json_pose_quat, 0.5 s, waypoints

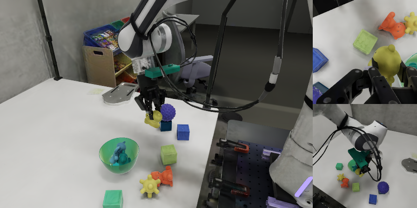R 470 -109 198, -31 27 -91, 47 88 10, 33. Camera 242 520 657, 29 -80 -52, -94 -34 0
{"arm": {"position": [0.470, -0.109, 0.198], "rotation": [0.186, -0.226, -0.951, -0.096], "gripper": 0.033}}

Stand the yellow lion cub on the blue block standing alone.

{"arm": {"position": [0.392, -0.234, 0.157], "rotation": [0.279, -0.125, -0.948, -0.093], "gripper": 0.000}}
